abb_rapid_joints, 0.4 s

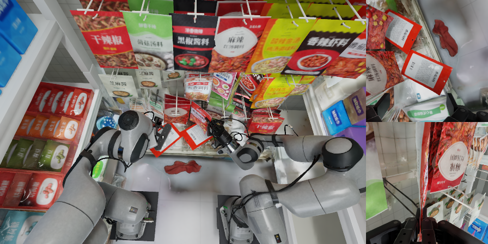R joints -74 52 52 -155 104 109 -22, 461 -104 345, 68 68 28, -70 71 -3, 5. L joints -16 -51 -4 -170 -6 136 100, 327 162 411, 27 -13 -95, -87 40 -30, 90. Camera -37 23 1277, 45 1 -89, 4 -100 1
T_ROB_R: MoveAbsJ [-74.3,52.3,52.2,-154.7,104.1,109.0,-21.9], vmax, fine, tool0;
T_ROB_R: g_MoveTo 4.8;
T_ROB_L: MoveAbsJ [-15.8,-51.3,-4.3,-170.2,-6.4,136.3,99.8], vmax, fine, tool0;
T_ROB_L: g_MoveTo 89.6;

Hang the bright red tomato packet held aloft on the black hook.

T_ROB_R: MoveAbsJ [-74.0,53.9,52.4,-153.8,104.2,109.9,-22.2], vmax, fine, tool0;
T_ROB_R: g_MoveTo 0.4;
